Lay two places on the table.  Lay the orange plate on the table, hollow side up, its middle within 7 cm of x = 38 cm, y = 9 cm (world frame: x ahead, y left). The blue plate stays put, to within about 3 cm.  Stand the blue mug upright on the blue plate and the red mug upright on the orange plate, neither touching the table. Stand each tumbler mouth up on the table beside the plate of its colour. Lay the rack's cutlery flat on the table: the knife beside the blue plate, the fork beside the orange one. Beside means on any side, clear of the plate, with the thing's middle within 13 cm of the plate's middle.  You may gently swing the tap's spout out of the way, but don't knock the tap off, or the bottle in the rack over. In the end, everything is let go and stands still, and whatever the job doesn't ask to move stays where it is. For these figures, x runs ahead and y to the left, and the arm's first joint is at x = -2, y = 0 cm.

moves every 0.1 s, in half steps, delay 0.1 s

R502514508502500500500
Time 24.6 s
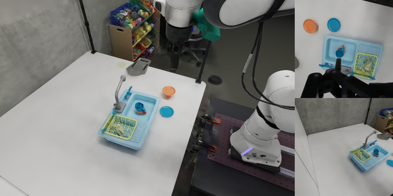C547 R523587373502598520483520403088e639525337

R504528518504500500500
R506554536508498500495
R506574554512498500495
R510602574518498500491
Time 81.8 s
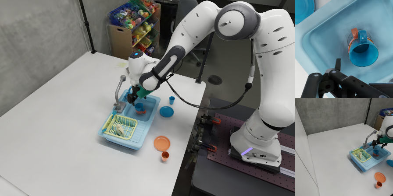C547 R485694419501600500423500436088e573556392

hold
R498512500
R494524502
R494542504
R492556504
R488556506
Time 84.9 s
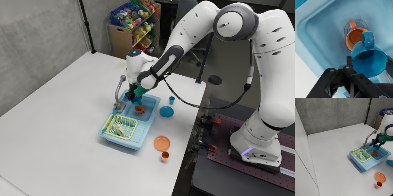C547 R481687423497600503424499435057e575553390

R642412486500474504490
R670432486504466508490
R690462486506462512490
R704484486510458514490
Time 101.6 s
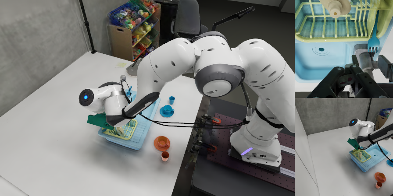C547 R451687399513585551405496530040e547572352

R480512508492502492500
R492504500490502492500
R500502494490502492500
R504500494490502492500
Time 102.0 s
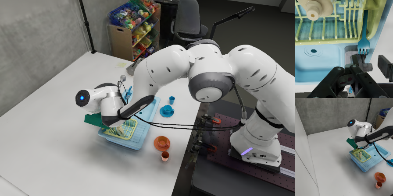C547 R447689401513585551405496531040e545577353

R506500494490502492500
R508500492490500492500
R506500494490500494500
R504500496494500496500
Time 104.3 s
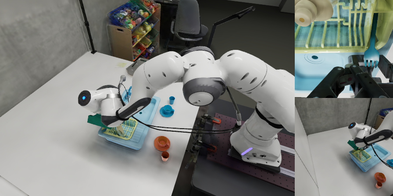C547 R450698405518586547406502533040e543585356

R490502504
R494502504
R498502504
hold
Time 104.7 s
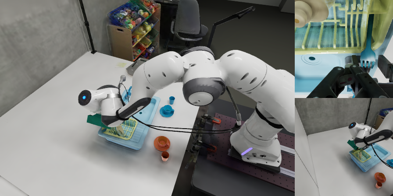C547 R448698405516587547405500532040e543585356

R502500502502500500460
R504500500500500498460
R504498498500500498463
R504498498500500498472
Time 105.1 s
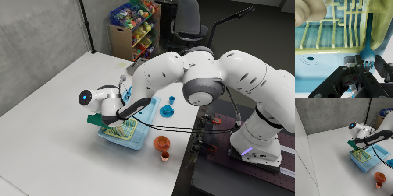C547 R448699405516587547405500532022e543585356

R504498500500500498478
R504498500500500498478
R504498500500500498478
R504498500
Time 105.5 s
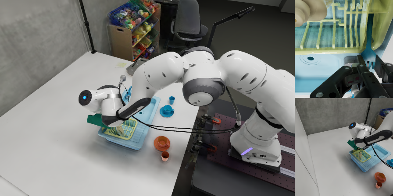C547 R448699405516587547405500531022e543585356

R506486498
R508474498
R510450498
R512426496
R514412492
R516408490
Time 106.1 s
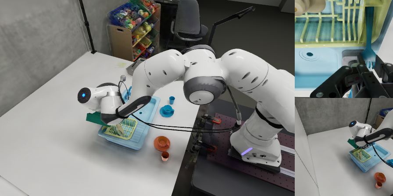C547 R447692406515587548405500531022e543582356

R518422488
R520440488
R520464488
R520480490
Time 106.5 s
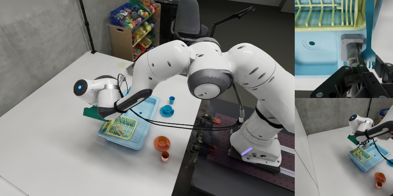C547 R447683406515587548405499531022e545576356

R518490490
R516492490
R514490492
R512488492
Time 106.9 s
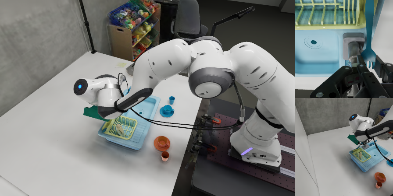C547 R448683406515587548405500531022e546575355

R510488492
R508490494
R506494496
hold
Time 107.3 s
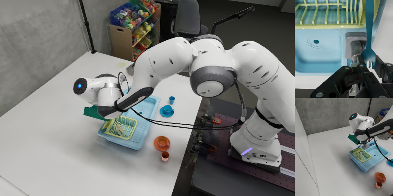C547 R449681405516587547405501531022e546574355

hold
hold
R498502502
R496502502
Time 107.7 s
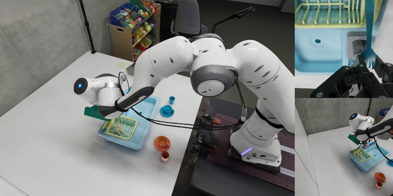C547 R450681404517587547405501532022e547572355

R496502502
R496502500
R496502500
R496502500
R496502500
R496502500
R496502500
R496502500
R496502500
R496502500
R496502500
R500500494496500504490
R506496488490500506490
R518490472476500510490
R534484460466500512490
R558470442448498516490
R578458428436496520490
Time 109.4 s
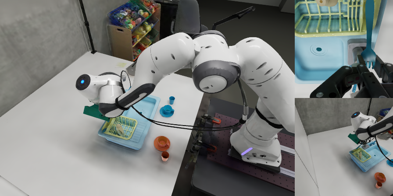C547 R450682400512593535406499534022e550567358

R604446422432494522490
R626438422432492522490
R652446440452486516490
R672456460472482510490
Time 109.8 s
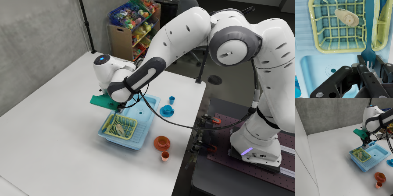C547 R461675391501600501406501533022e562552365

R692480476488466504490
R704500480494452502490
R708520486498438502490
R706534490498430502490
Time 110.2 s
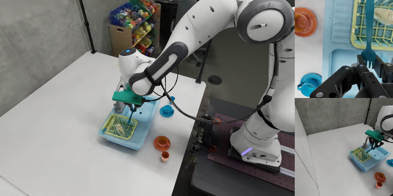C547 R487676390501600495401502515022e576539367

R694558494498424502490
R680576494498420502490
R656600494498418502490
R638618494498418502490
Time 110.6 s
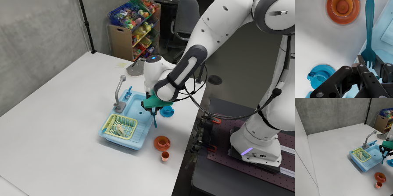C547 R513687390503600494402502478022e582536369

R606626494498428504490
R580630496496440504490
R550622498496454502490
R532612498498466502490
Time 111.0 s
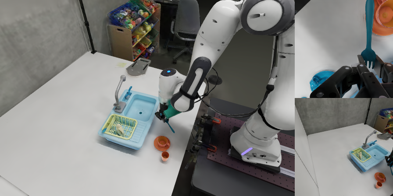C547 R528705390505600494413501450022e578541376

R514600498498476502490
R502592500500482502490
R492576500500486502490
R488564502500488502490
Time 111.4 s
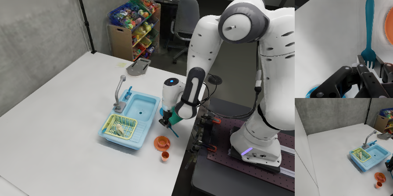C547 R531718390505600494417501444022e570550381

R488548502500490502490
R490538502502492502490
R492526502502492502490
R492516500502492502490
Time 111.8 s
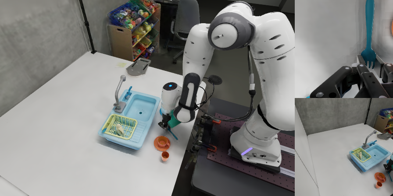C547 R531724390505600494417501444022e566555382

R492510500500492502490
R494506500500492504490
R496504500500492504490
R496504498500492502490
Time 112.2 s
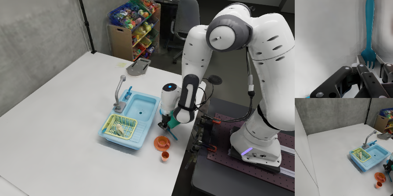C547 R530724390505600494418501443022e565556382

R498504498
R498504500
R498504502500498502515
R500502502500500502515
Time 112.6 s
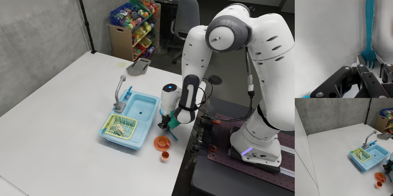C547 R530725390505600494419500441022e565557382

R500502502500500500515
R500500500500500500507
hold
hold
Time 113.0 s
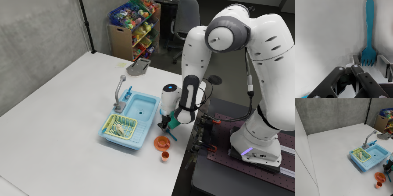C547 R530725390504600494419500441037e565557383

hold
R502484500
R500468500
R500436500
R500404498
R494372490498506498500
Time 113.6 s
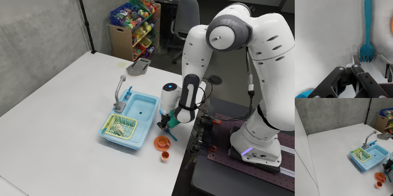C547 R528722391503600495419499441036e568554382

R488350484496512498500
R462338476494526498500
R438336468494536498500
R412350460492546496500
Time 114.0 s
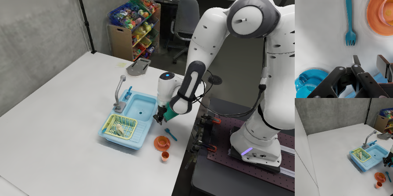C547 R519702391501600493414497448036e577543378

R390364454488554496500
R366392450486562496500
R352416450484566496500
R340442446480570494500
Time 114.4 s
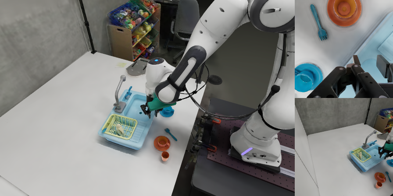C547 R500683387497599489404494474036e581537371

R330462442478570492500
R322484442476572490500
R316500444474572490500
R322524448476560490500
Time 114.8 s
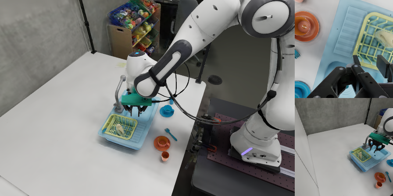C547 R475676381492598483401494509036e573543371

R328538452480548490500
R342550458484532490500
R352552460486522492500
R376546464490514494500
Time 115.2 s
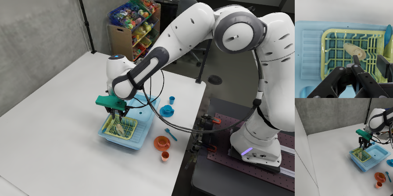C547 R453682377490597478404497528036e560556372

R394538468492510494500
R422526474494506494500
R440516476496504494500
R460506480496504494500
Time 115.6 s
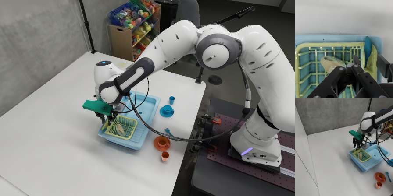C547 R441688375490597476405498531036e552568372

R476498480498504494500
R486494480498502494500
R492492478
R496492478
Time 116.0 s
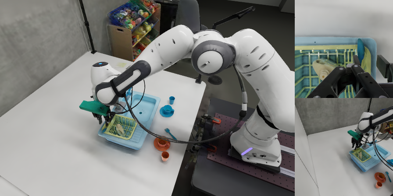C547 R438689375490597476405498531036e550572372

R496492478
R496494480
R498496486
R500498494
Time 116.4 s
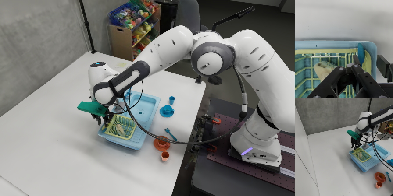C547 R438687372492597476405500531036e550573371

hold
hold
hold
hold
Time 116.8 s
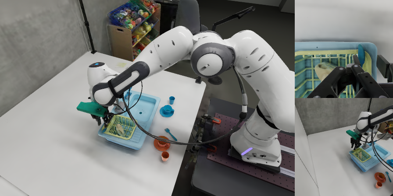C547 R438688373493597476405501532036e550573370

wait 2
R498512494
R498524488
R496540484
R490550480
R486548480
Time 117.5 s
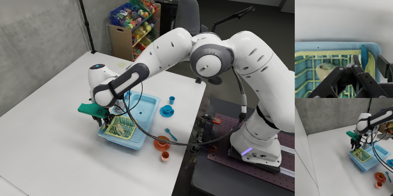C547 R439692371494597475405503531036e549575370

R482540484
R482530490500500506500
R482524492502500506500
R484514496502500506500
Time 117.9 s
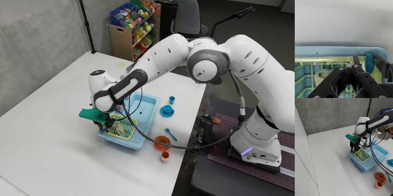C547 R439697369495597475405503531036e547578370

R484508498502500506500
R486504498502500506500
R486502500502500506500
R488502498
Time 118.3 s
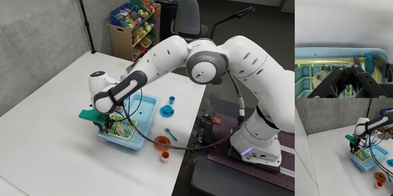C547 R438698369494597475405503531036e547579370

R488502498
R492502498
R496502498
R498502500500500502464
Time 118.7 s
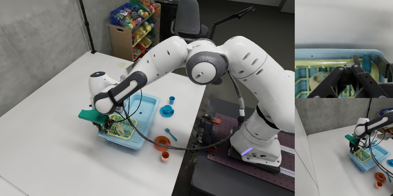C547 R437698369492597475405500531036e547580370

R500502500500500500464
R502500500500500500467
R502500500500500500476
R502500500500500500486
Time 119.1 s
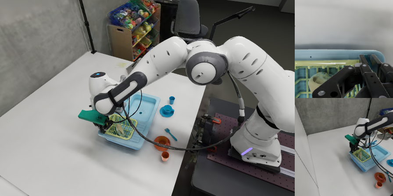C547 R436698369491597476405500532011e547580370

R506500500500500498489
R506500500500500498490
R506500500500500498490
R506500500
R506500500
R506500500
R506500500
R504488498
R504476496
R504452492
R502428488
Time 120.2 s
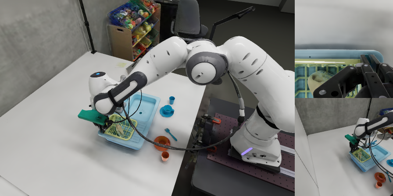C547 R436698369492597476405500531011e547579369

R500412486
R502406486
R506420486
R510436488
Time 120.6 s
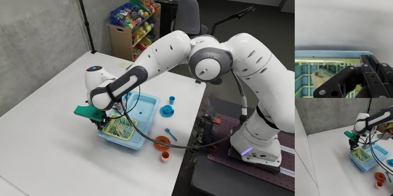C547 R434686368492597476405499531011e548575368

R512460490
R512476492
R510486494
R510488494
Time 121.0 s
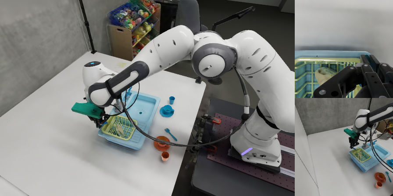C547 R435683367492597476405500531011e549571368

R508488494
R504488496
R502492498
R500496500
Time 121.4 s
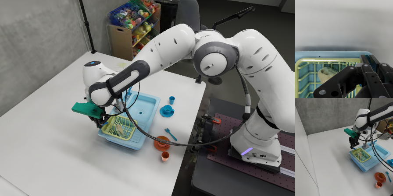C547 R436681367492597476405500531011e550570368

hold
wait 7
R510498504508498498490
R524494510516498496490
R554488524532498490490
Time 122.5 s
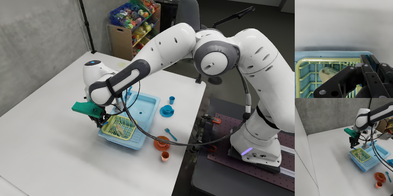C547 R437681367493597476405501532011e551568367

R582482536546498484490
R618480550558496478490
R646478560562494474490
R668486568558492472490
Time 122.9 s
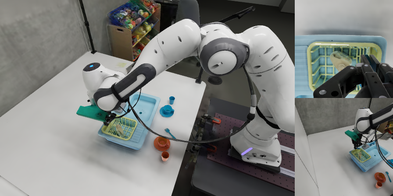C547 R449681372504600499405504530011e554561362

R680492574552490470490
R682502576542490470490
R682508576536488472490
R678516574528488472490
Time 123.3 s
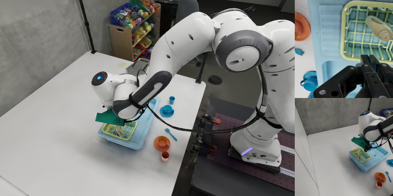C547 R475683382520596521405514527011e559552356

R674520570522488472490
R668524566514488474500
R662526566510486474500
R658528566508484476500
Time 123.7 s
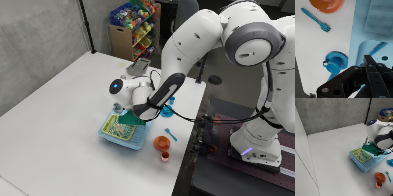C547 R502689393535589529407528525000e563547356

R500500500500500500500
R500500500500500500500
R474492494
R490496502
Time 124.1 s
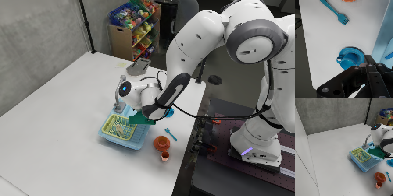C547 R509691394538588529408532525000e564546356

R494496504
R492496504
R478496512500506510514
R464494520498516520505
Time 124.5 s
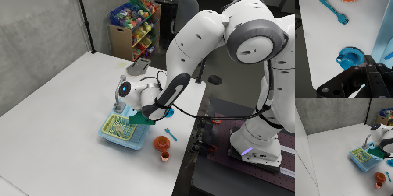C547 R509691395538588529409532525003e564546357

R436494536494536538512
R416492550488550552500
R408502558484560556519
R410512562480564558511
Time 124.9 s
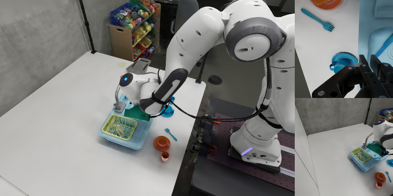C547 R500691399525595518411515543017e565546360

R426538546480558550510
R440566530480552542500
R460574514486538530500
R470572506490526520500
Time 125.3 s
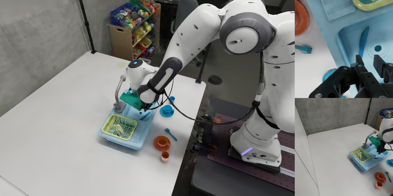C547 R492695406506600503425502566027e565548368

R478550500494514514500
R478528500498508510500
R478512502500506508500
R478504504500504506500
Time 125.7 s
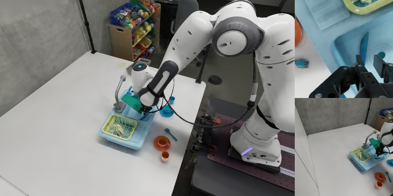C547 R492701405503600501428502570027e563552371

R480504506500504506500
R482504506500504506500
R486506506
R490508504
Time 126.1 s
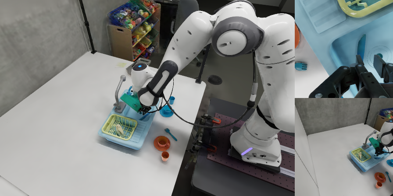C547 R490701405501600501429500570027e563552371

R494506502
R496504500
hold
hold
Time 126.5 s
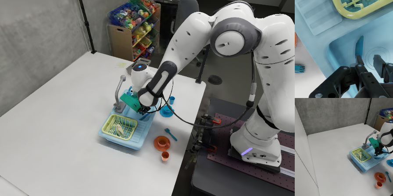C547 R489702406500600501430500571027e563553372

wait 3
R504504500
R504510500
R506514500500502500500
R506518500
R506522500500504500500
R506520500
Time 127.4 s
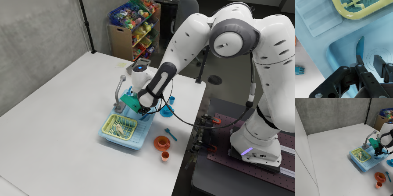C547 R490704406500600500430500572027e562554372

R506520500
R504520500500504500500
R504518500
R502518502
